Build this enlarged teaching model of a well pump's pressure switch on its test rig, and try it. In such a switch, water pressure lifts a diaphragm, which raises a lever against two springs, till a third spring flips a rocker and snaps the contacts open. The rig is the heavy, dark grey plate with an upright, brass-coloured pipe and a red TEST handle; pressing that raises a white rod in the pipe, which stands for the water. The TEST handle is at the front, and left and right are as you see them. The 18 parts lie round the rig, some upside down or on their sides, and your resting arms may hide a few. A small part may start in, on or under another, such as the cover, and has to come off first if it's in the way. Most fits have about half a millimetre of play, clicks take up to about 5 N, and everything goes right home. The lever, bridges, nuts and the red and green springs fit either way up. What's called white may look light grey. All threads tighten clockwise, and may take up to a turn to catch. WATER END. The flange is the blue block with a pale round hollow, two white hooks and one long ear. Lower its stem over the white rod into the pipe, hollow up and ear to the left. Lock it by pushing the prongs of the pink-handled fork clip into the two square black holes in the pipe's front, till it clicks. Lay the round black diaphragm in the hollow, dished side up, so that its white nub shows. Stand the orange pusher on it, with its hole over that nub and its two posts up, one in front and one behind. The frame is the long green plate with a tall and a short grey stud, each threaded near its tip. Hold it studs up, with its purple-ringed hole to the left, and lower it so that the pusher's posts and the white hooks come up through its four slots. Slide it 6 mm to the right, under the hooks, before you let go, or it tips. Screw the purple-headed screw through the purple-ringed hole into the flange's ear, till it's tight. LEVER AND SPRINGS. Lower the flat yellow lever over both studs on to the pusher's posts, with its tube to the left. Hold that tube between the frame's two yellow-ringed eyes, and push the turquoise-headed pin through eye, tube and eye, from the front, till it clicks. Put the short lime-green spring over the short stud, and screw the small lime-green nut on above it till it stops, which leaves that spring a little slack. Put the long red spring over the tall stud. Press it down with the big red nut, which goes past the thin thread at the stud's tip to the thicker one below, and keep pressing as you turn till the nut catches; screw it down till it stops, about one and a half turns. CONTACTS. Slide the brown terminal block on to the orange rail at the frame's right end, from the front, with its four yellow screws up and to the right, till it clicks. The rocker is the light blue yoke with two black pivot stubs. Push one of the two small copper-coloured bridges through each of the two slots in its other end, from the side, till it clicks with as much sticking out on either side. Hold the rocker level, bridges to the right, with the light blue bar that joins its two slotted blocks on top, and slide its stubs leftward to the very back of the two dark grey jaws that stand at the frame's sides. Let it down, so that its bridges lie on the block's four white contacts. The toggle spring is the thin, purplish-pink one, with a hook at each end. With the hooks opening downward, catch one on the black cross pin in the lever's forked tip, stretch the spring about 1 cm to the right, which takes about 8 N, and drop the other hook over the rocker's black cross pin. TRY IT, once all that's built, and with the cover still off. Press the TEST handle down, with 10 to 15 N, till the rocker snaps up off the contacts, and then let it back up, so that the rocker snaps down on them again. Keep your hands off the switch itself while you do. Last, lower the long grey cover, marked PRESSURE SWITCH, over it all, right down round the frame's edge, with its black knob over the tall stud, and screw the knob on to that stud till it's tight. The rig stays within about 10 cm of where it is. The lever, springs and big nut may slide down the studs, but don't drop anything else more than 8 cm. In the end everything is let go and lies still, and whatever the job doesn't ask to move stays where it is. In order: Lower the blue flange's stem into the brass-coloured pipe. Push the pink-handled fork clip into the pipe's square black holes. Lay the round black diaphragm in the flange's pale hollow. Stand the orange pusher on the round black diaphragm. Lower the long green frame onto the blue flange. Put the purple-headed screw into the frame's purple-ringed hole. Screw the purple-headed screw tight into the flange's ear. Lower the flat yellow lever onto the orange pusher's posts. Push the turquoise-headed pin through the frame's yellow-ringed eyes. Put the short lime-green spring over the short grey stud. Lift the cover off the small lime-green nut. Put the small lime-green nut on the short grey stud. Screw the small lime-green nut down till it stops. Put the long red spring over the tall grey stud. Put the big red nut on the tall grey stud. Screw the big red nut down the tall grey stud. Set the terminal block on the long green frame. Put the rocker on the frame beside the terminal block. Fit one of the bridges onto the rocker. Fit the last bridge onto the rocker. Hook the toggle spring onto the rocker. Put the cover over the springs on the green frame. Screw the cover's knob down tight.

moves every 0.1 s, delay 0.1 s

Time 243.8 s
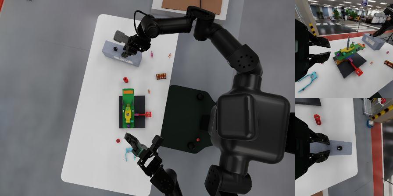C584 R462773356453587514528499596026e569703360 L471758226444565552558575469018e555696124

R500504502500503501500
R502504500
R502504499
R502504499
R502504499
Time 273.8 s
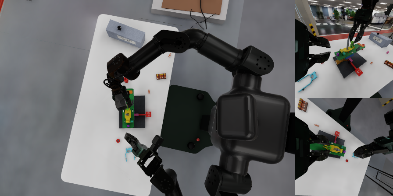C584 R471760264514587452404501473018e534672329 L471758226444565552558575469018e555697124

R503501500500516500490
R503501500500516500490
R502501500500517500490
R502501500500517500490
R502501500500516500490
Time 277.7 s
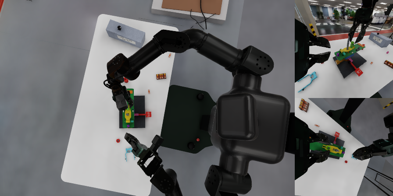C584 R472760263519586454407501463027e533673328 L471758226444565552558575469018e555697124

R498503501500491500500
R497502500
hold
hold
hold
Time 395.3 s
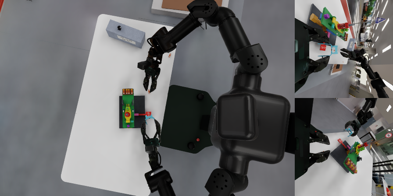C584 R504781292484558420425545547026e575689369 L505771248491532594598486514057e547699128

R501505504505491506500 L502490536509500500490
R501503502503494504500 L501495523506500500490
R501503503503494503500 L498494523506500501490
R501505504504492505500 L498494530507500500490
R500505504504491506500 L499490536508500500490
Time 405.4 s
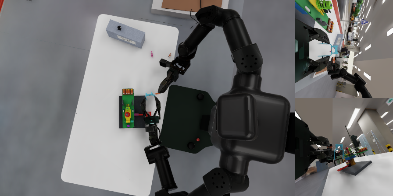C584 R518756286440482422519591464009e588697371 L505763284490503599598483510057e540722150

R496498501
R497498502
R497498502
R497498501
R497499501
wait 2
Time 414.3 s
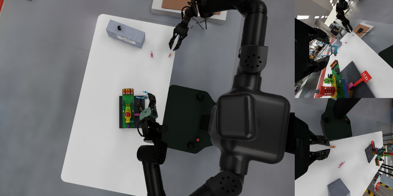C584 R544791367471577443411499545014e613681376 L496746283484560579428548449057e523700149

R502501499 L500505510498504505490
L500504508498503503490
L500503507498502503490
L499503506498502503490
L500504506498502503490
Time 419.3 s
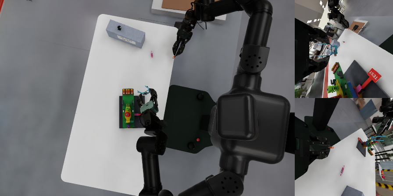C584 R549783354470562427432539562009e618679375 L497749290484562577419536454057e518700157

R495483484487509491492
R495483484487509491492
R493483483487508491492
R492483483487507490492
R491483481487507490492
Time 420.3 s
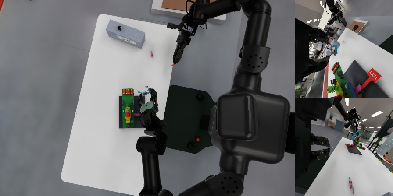C584 R544769335469537412478587544009e615679375 L497749290484562577419536454057e518700157

R483484478487504489492
R483485478487504488492
R481485477487504488492
R480485476488503488492
R479485475488502488492
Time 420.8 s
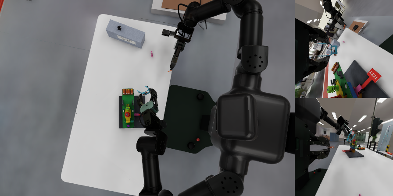C584 R537761322469522407503598522009e605682376 L497749290484562577419536454057e518700157

R478485474487502488492
R486492486493501493492
R487494486494500493492
R481490479490501489492
R485492482492500492492
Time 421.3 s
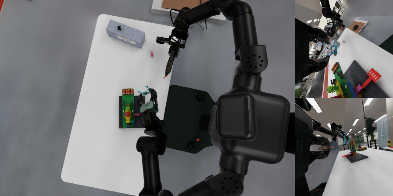C584 R528755311470511405523597503009e594685375 L497749290484562577419536454057e518700157

R487494484493500492492
R481491479491501489492
R484492481493500492492
R486495486495499494492
R485495486494500494492
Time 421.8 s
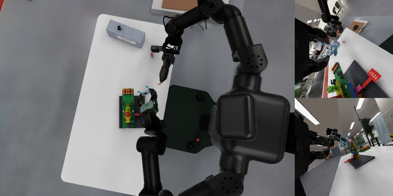C584 R521751301471502404539592490009e583689372 L497749290484562577419536454057e518700157

R486495486495500495492
R490498490496500495492
R492498494497500497492
R493501495
R492502497
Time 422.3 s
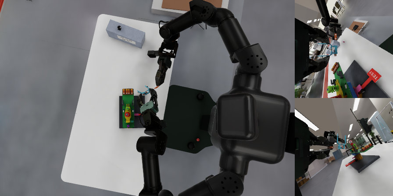C584 R516749295472497404546587484009e575691368 L497749290484562577419536454057e518700157

R492502497
R492502497
R492502497
R492502497
R493501498
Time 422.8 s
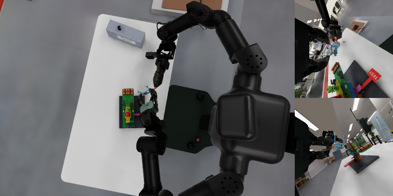C584 R513750294472497404546587484009e572692367 L497749290484562577419536454057e518700157

R496500499
R498499500
hold
hold
R498499501
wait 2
R498500503500500499492
R497501505501499498492
R497501502
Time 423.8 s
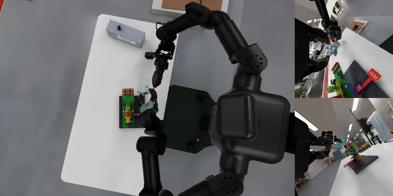C584 R512751294472497404547587484009e571693366 L497749290484562577419536454057e518700157

R497501499
R499501498
R499501499
hold
hold
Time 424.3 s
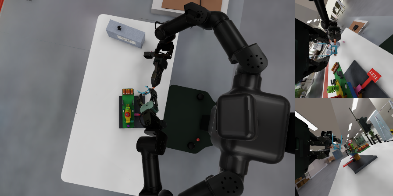C584 R510751294472498404548587484009e570693365 L497749290484562577419536454057e518700157

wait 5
R500500499
R500501498
R499501498
R497501498
R496501498
R496501498
R496502498
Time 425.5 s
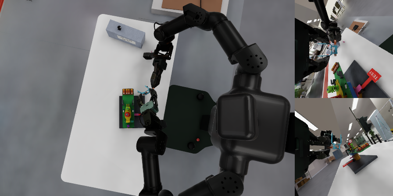C584 R509751293473498404548586485009e568694364 L497749290484562577419536454057e518700157

R495503498
R495503498
R496503498
R496502498
R496502498
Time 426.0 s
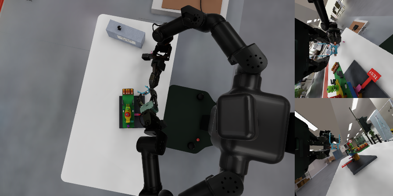C584 R507752292473498404548586485009e566695363 L497749290484562576419536454057e518700157

R496502498
R496502499
R498502499
hold
hold
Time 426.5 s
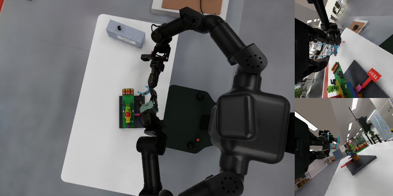C584 R506753291473498404548586484009e565695361 L497749290484562576419536454057e518700157

hold
R500501500500500500514
R500500500500500500506
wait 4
R508497512500500501500
R516495523501500502500
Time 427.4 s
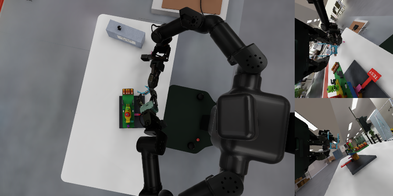C584 R507753292473498404548586485014e565695362 L497749290484562577419536454057e518700157

R506500515507498506500
R494504500511495510500
R488504494512493512500
R489506494513493511500
R488506494512493511500
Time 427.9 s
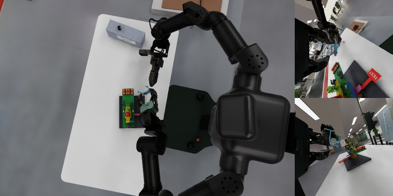C584 R507756296479511403535594503014e566691364 L497749290484562577419536454057e518700157

R488506494511492511500
R488506494512491511500 L498495500499495494490
R488506495512491512500 L497489500499490488490
R488506494511491512500 L492484501500489487490
R489507494510490511500 L491486501500488486490
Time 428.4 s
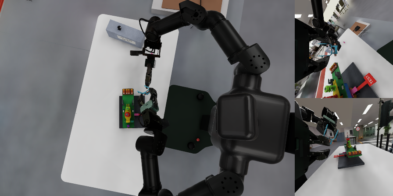C584 R501760293489529405513595527014e561687361 L498747290485565574428545447057e518700158

R489506494510489511500 L490487501500488486490
R487506495510489511500 L491488501500488486490
R487506495510489511500 L490489501500487486490
R488507495510489510500 L491490501500488486490
R493504497506494506500 L490493501499488486490
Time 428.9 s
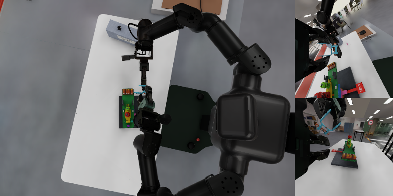C584 R495764291500545411486589545014e554683357 L494740290487569571456561434057e517700160

R498501499 L489493501499487487490
R501501501 L490494501500487487490
L491495501500487486490
L490497501499487486490
L490497502499487487490e500510510
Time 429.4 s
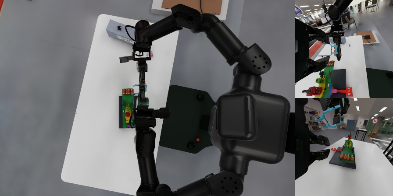C584 R494765290501548412482586547014e553682355 L490737290489573568490567427057e516702163

L489498501499486487490e501511511
L490499502499486486490
L490500501499487486490
L490501501499487487490
L489503501499486487490
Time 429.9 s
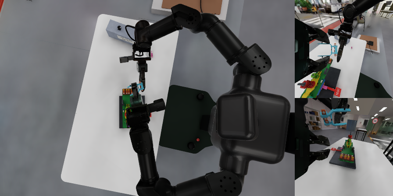C584 R494765290501548412482586547014e553682355 L484736291491576564525564427057e516705169

L490504502499486487490
L490505501498486487490
L490506501498486487490
L490507501498486488490
L490509501498485488490
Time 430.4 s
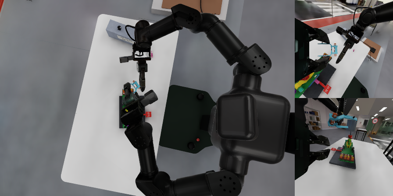C584 R494765290501548412482586547014e553682355 L480738291493579561554554435057e515707174

L491510502499485488490
L492512501498486488490
L492514500498486488490
L492514501498485488490
L493516501498485488490
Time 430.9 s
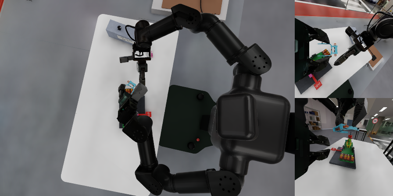C584 R494765290501548412482586547014e553682355 L475744291495583556582536455057e515710183

L494517501498485488490
L493519500498484488490
L493520501498484489490
L495523501497485489490
L496524501497485489490
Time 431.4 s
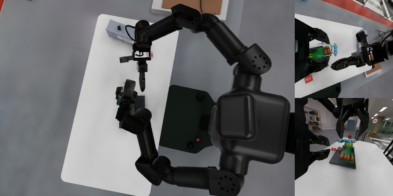C584 R494765290501548412482586547014e553683355 L471753292497585553596518477057e516712191

L496523500498485490490
L497521499498488492490
L498518499498491494490
L499514498499495496490
L500511497500498498490
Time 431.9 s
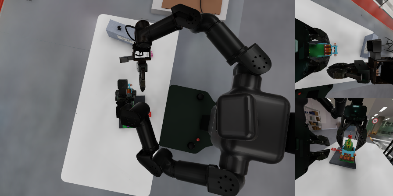C584 R494765290501548412482586547014e553683355 L470764292499587549600501500057e518715199

L499510496e499499494
L499509495e498498493
L498507494499499500490
L499507496
L500508497
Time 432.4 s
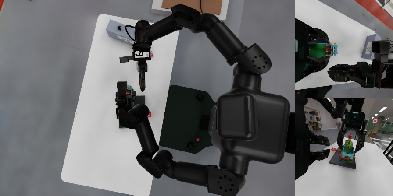C584 R494765290501548412482586547014e553683355 L470768290499587549600500501057e518715198

L500506497
L500503498
L499501498
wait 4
L500500499500499500490
L500499499501499500490
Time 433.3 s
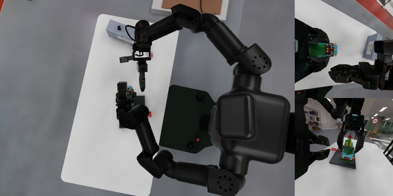C584 R494765290501548412482586547014e553683355 L470769289500587548600500502057e518716197

L501499498500499500490
L501500496
L501500496498500500490
L500501495e495493497
L499500494498500500490
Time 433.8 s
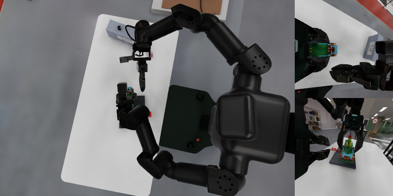C584 R494765290501548412482586547014e553683355 L470770288500588548600499503057e518716196

L498500492497500501490
L501500495497501500490
L501500495
L499500493498499500490
L500500493497499500490
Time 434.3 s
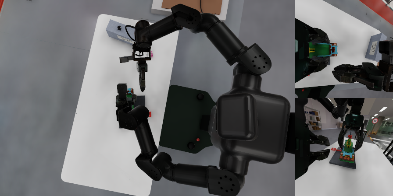C584 R494765290501548412482586547014e553683355 L470770285500590545600499502057e517714195

L500499495497500501490
L500500495497501501490
L500500494
L500500493498500500490
L500501492497499500490e495492497
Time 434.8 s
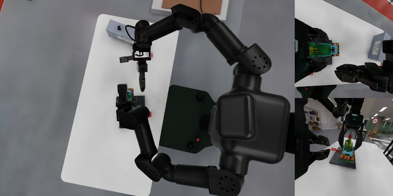C584 R494765290501548412482586547014e553683355 L470770282500591540600499502057e516712195

L500501493497500500490e495491497
L500500500500500500490
L500500500500500500490
hold
hold
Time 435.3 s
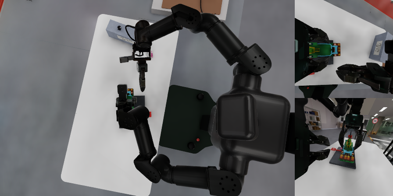C584 R494765290501548412482586547014e553683355 L470770281500592539600499503057e514710194

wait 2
L500501499496500500490
L500502499493500500490
L499502499492499501490
L499502499492499501490
L500502499491500500490
L499502499491500500490
